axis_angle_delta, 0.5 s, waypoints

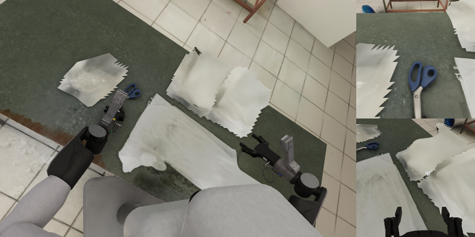R 267 -416 209, 75 34 -57, 42 -91 1, 70. L 478 83 17, 66 -39 -64, -51 -86 0, 11. Camera 134 198 959, 28 -37 -89, -12 -93 35

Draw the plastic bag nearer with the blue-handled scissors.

left position: 0.2 -0.3 0.1; rotation: -0.63 -0.61 0.48 0.8; gripper: 0.0
